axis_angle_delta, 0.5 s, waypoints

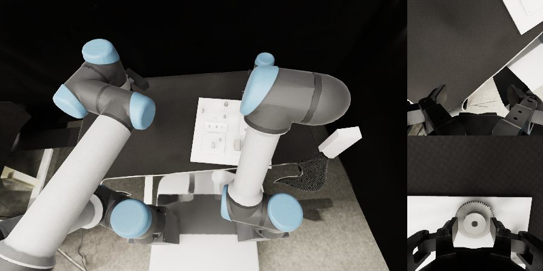R 578 -264 41, 0 -1 -100, -13 -99 1, 46. L 331 257 312, -2 3 -100, -67 -74 -1, 85. Camera -96 3 949, 47 0 -88, -4 -100 -2

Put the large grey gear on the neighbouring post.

right position: 0.0 -0.1 -0.1; rotation: 0.09 0.98 -0.16 0.2; gripper: 0.6
left position: 0.0 0.0 0.0
